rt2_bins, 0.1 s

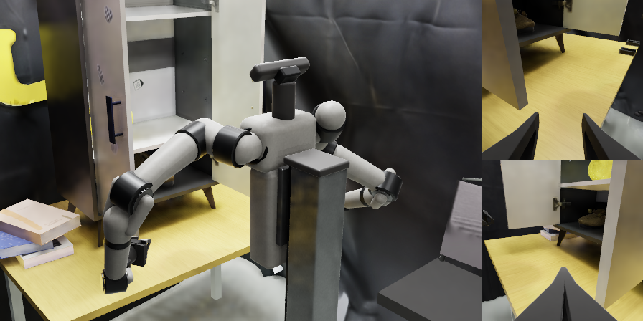R 359 -272 199, 55 82 16, 83 -56 2, 0. L 351 260 162, 55 -83 -9, -83 -55 -2, 38. Base. Camera -1003 978 968, 73 -59 -34, -63 -78 0

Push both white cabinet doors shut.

0 138 123 131 125 131 130 255 138 132 134 129 129 127 255 128 128 128
